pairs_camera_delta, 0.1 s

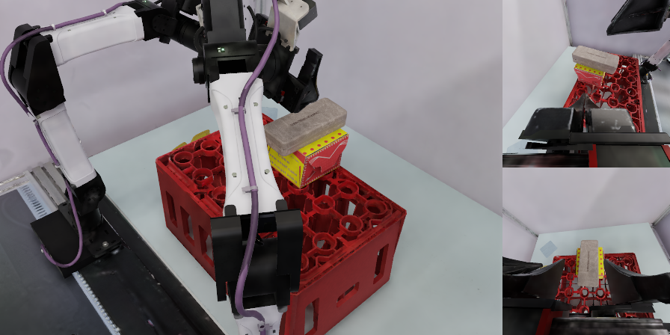R 77 -150 784, 72 -19 67, 62 60 -50, 86. L -17 -190 939, 83 47 -29, -54 54 -65, 0. Camera 817, 1 -76 -65

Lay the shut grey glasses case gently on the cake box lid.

R: position x=+1 y=+12 z=+2 rotation rx=-3.2 ry=+1.7 rz=+0.9 grip=+1 | L: rotation rx=+0.1 ry=+0.1 rz=+0.0
